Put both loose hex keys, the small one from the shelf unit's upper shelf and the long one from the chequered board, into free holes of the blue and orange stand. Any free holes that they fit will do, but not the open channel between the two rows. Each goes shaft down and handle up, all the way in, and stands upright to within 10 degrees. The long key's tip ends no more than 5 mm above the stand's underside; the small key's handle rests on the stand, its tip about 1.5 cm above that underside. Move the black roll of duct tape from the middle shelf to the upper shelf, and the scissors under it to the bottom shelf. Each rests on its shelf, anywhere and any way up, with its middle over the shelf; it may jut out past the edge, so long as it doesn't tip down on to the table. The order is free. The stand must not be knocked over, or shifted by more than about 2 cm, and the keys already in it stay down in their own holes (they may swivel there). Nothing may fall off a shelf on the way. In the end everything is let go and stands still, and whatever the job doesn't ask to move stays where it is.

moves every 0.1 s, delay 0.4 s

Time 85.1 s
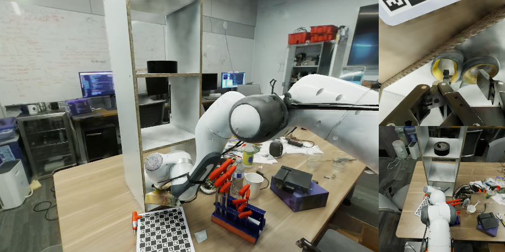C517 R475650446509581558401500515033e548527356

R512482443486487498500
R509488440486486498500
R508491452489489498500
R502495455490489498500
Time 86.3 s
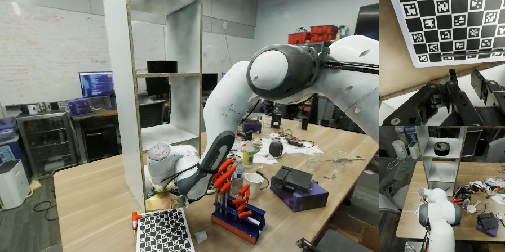C517 R473642413497591541401503486021e554506353

R494497488495496501500
R494497490496496501500
R494497491496496501500
R494498491496496500500
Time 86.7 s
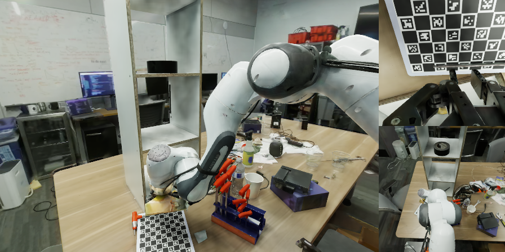C517 R472643409495592538402503481021e555505352

R495498492496496500500
R496497494496497500500
R497497496497498500500
R498497498497499501500
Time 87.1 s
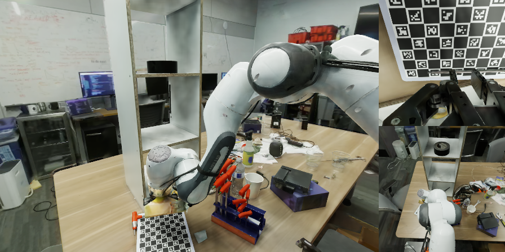C517 R470643406493593536403501478021e555505352

R498497499
R498497499
R498497500
R498497500
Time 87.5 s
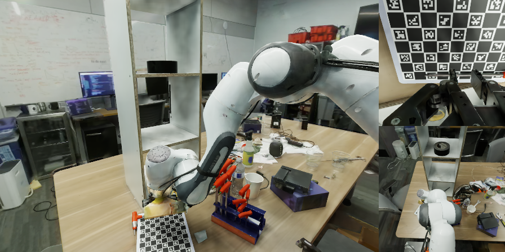C517 R470643404492593535403501476021e555505352

R499497500
hold
hold
Re499500499
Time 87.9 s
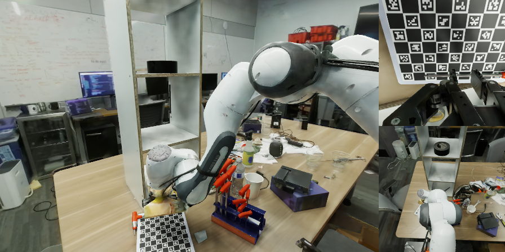C517 R470643404492594534403500475021e555505353

R500500500500499499500e499500499
R500500499500498499500e499500499
R500500499499497498500e498500498
R500501498499496498500e498500498
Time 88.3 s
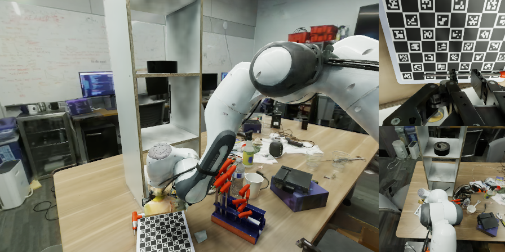C517 R469642404491594533403500475021e556505353

R500501498498495497500e497500498
R500502498498494497500e496500497
R499502497497492496500e495500496
R499502497497491496500e495500496
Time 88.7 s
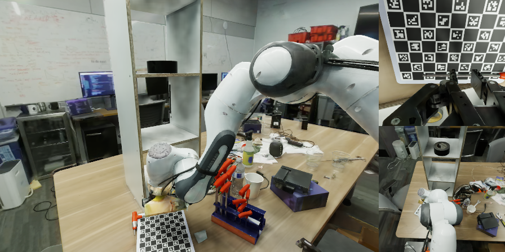C517 R469643404491594532404500473021e556505353

R499503498497490496500e494500495
R499503499497489496500e493501495
R499503500497488496500e493501494
R498503500497487497500e492501494
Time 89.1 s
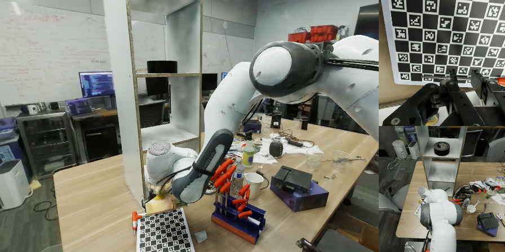C517 R469643402492596528406502467021e556505353

R497502500497487497500e492501494
R497502501498486498500e492501494
R496501501498485498500e492501493
R496501501497485499500e491501493
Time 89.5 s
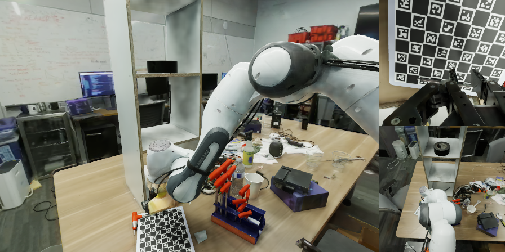C517 R469644401493597521410503456021e555505353

R495501501497484499500e491501493
R495501502498483500500e491501493
R494501502498483500500e491502493
R494501502498483501500e491502493
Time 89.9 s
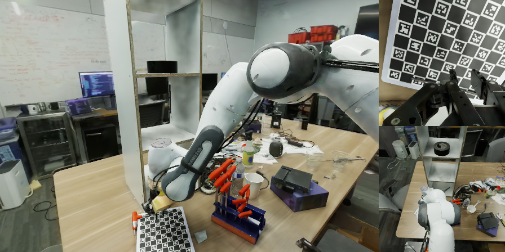C517 R469644400491598515417501444021e554505352

R494501502499483502500e491502493
R494501503499482502500e491502493
R494501503500482503500e491502493
R493500503500482503500e491502493
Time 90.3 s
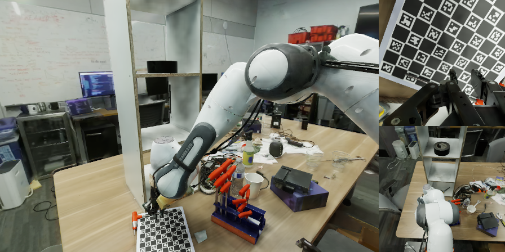C517 R468645400489599509427498431021e552505350

R493500503501483504500e491502493
R493500503501483504500e491502492
R493500504502483505500e491502492
R493500504503483505500e491502492
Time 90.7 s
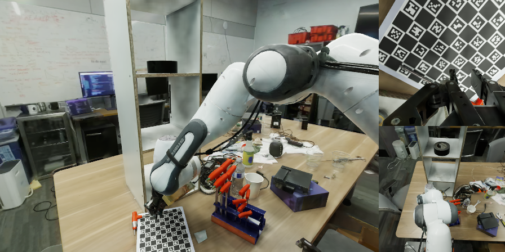C517 R467645400484599503441493420021e551505349

R492499504504484505500e491502493
R493499504504484505500e491502493
R493499504504485505500e492502493
R493499504505485505500e492503493
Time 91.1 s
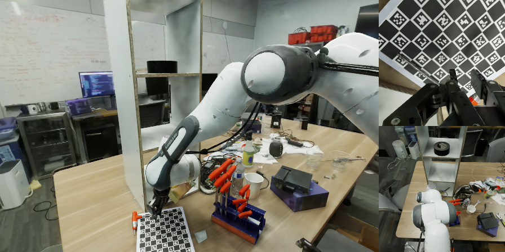C517 R466644400478598500455489411021e549505348

R493499504505486505500e492503493
R493499504505487505500e492503493
R493499504505488505500e492503493
R493499504506488505500e493503494
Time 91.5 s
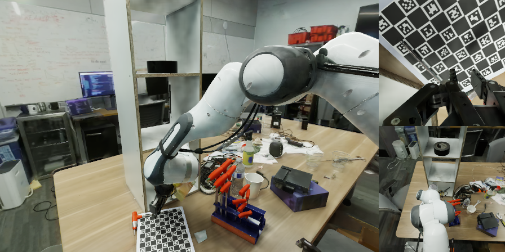C517 R465644401472596498470489405021e548505347

R493499504506489504500e493503494
R493499503506490504500e493503494
R493499503506491503500e493503494
R493499502505491503500e494503495
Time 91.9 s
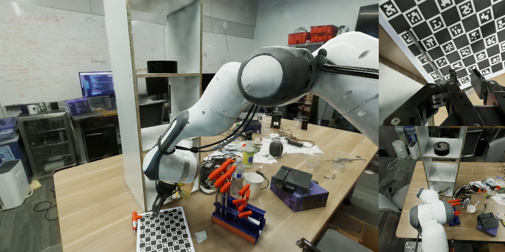C517 R465644402466594498482491402021e547506345

R493499502505492503500e494503495
R493499502504493502500e494503495
R493499502504495502500e495503496
R493499501503496501500e495503496
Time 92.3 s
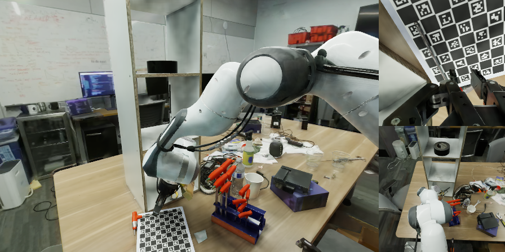C517 R465643403462593499491495400021e546506345

R493500501503497501500e495503496
R493500500502497500500e495503497
R493500500
R494500500
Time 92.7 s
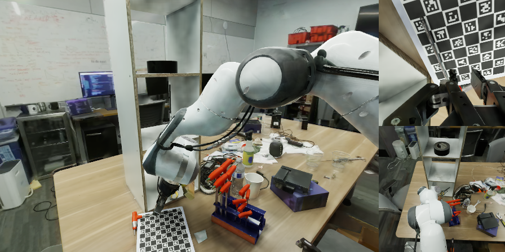C517 R464643404460592500497498400021e546506344

R496501500
R498502501
R500503501
R501503501
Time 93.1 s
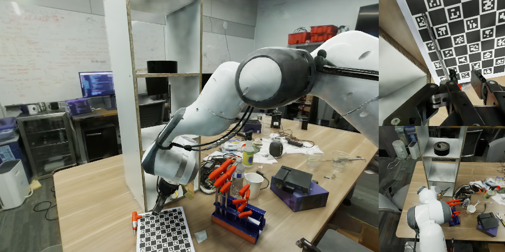C517 R463643404459591500499500400021e545506343

R501503501
R500503500
R499503500
hold
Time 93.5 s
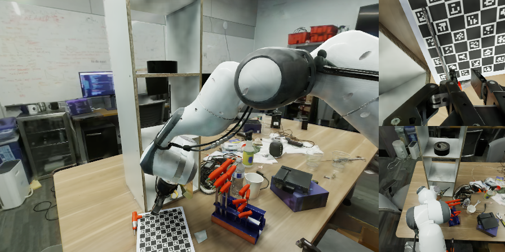C517 R463642404459591501500501400021e545506343

hold
hold
hold
hold
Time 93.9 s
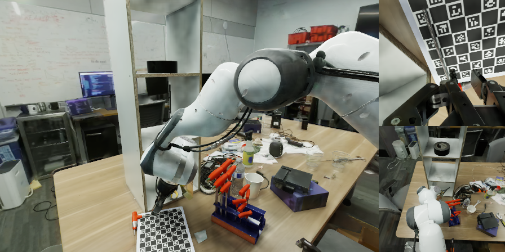C517 R463643404460591501500501400021e545506343

hold
hold
hold
hold
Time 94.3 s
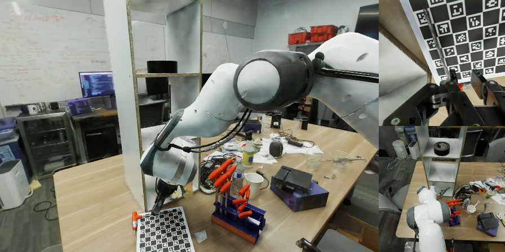C517 R463643404460591501500501400021e544507343

R499505506500496500500
R497510511500490500500
R495516517500486501500
R493521522500483501500
R492522519501486501500
R491521514501490501500
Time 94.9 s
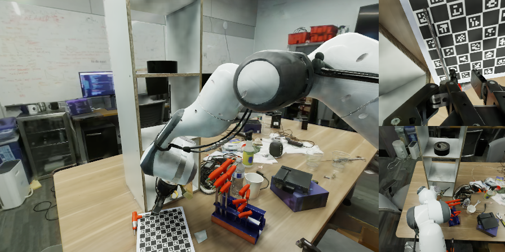C517 R462644404460592499502500400021e545507344

R489519507501494501500
R488517503501496501500
R490511501502497501500
R492506501502497501500
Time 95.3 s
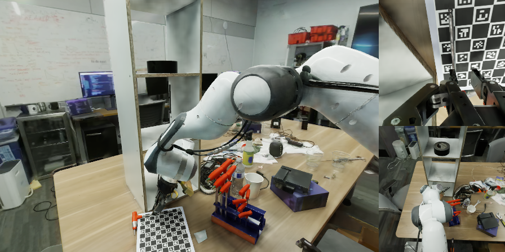C517 R462648409461592493516499401021e545513348

R494503500
R495501499
R496502498501498500478
R497502498501498500478
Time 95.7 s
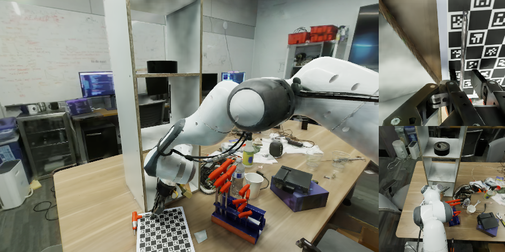C517 R460652410461592492518499402021e544519349

R497502498501499500481
R499502499501499500490
R500502500500500500495
R501502501500500500495
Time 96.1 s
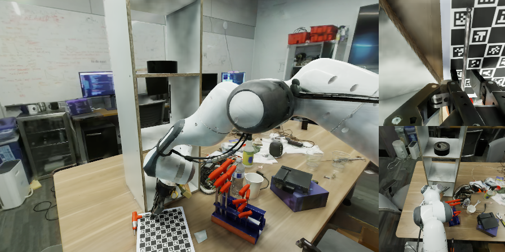C517 R459652410460591492519500402014e544519349

R501502501500500500495
R501502501
R501502501
R501502501
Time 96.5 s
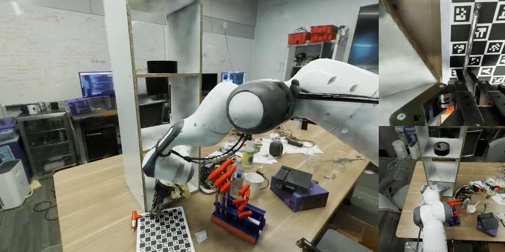C517 R459653410460591492521500402005e544519349

R501502500
R502496499
R503489497
R506483492
R508477488
R508477488
R508479489
R506481491
R505482492
R504483493
R503483494
R503485495
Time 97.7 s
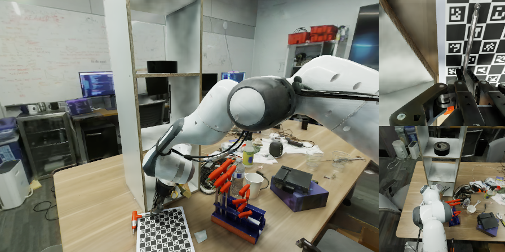C517 R459651409461592491521500402005e544517349

R503489495
R503495496
R503500497
R501503499
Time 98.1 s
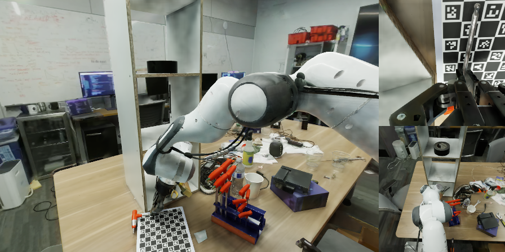C517 R460649408460591491521500402005e544515348

R499504501
R498503502
R497502502
R497502502
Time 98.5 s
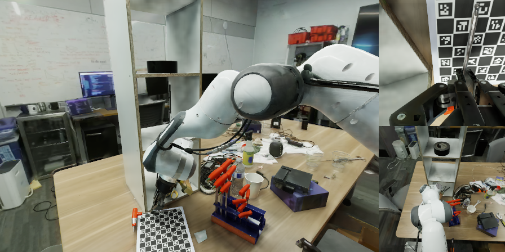C517 R461646407460591492521500402005e545512347

R497502502
R497502502
R497502502
R497502502
R497502502
R498502503
R498502502
R499502502
hold
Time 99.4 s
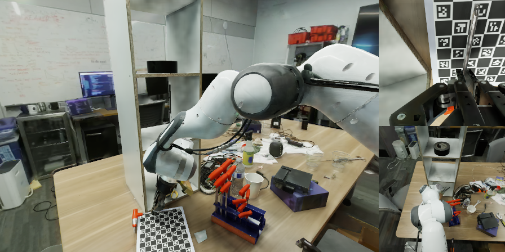C517 R461646406460591492521500402005e545512347

hold
hold
hold
hold
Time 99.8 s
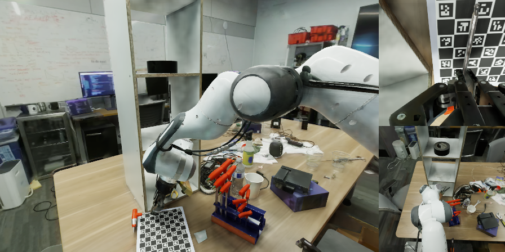C517 R460647407460591492521500402005e545513347

hold
R505499493498495499495
R509499488497490498495
R516498480494484497495
R522497475493479496495
R526495473492476495495
R528492472492475495495
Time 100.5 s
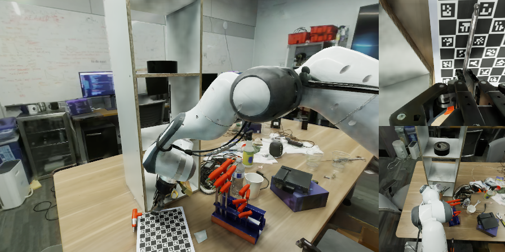C517 R460647407460591491522500402005e545513348

R528490471491475495495
R528490470491475494495
R526492473492477494495
R524494477494480495495
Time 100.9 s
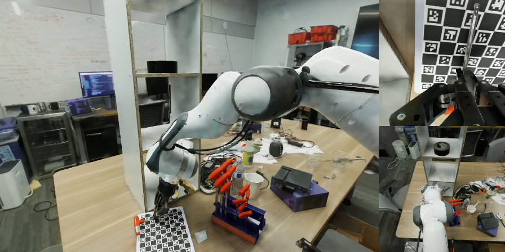C517 R465649401465591479540494408005e546513349

R520500484496486496495
R516506490497491496495
R513511494498494496495
R511516496499496496495
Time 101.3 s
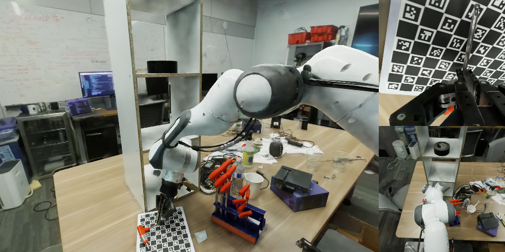C517 R471648393474590465559486421005e548512350

R510513498499497497495
R508509499499497497495
R507504501500498497514
R506501501500498497514
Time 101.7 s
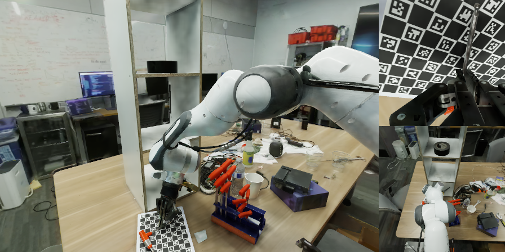C517 R473650390478589461565484426005e548513350

R507501500500498497513
R507502500500498497506
R507502499499498497500
R506501499
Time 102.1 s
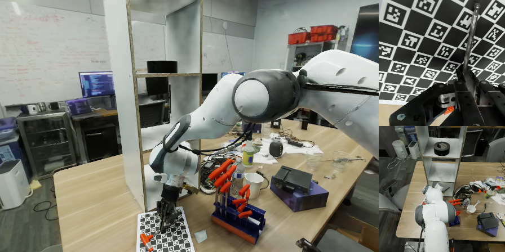C517 R473652390479589460566483426009e547514351

R504502500
R503502500
R501502500
R501502500
